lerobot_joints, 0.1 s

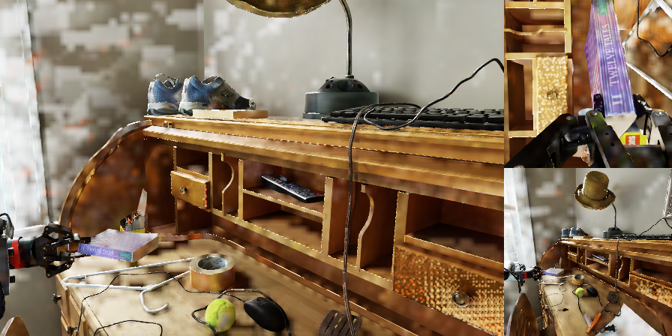R joints 51 50 -15 -111 -102 109 75, 637 181 89, 84 -54 -4, -2 3 -100, 30. Camera 236 -655 453, 78 59 -18, 61 -80 1
{"j1.pos": 50.9, "j2.pos": 50.0, "j3.pos": -15.0, "j4.pos": -111.3, "j5.pos": -101.8, "j6.pos": 108.7, "j7.pos": 74.8, "grip.pos": 36}

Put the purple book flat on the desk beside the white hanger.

{"j1.pos": 54.7, "j2.pos": 50.0, "j3.pos": -14.8, "j4.pos": -112.1, "j5.pos": -105.1, "j6.pos": 105.8, "j7.pos": 75.1, "grip.pos": 0}
